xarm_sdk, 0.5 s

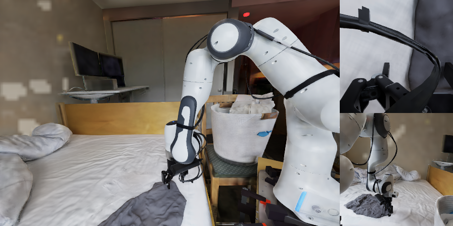R 468 58 20, 0 -1 -100, 50 86 -1, 77. Camera 142 568 558, 54 -81 -24, -83 -55 -4
arm.set_servo_cartesian([468.1, 57.8, 20.3, -179.3, 0.4, 149.7])
arm.set_gripper_position(734)

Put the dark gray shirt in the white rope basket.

arm.set_servo_cartesian([471.7, 61.8, 11.5, -179.6, -0.2, 150.5])
arm.set_gripper_position(77)
